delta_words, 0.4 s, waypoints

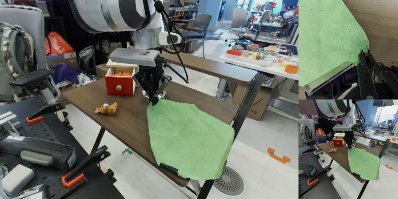R 21 290 461, 11 99 -8, -84 14 53, 9. Camera 377, 1 54 84, 100 -3 0

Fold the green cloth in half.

R right 2 down 2 away 2 tipnear 1 close 9
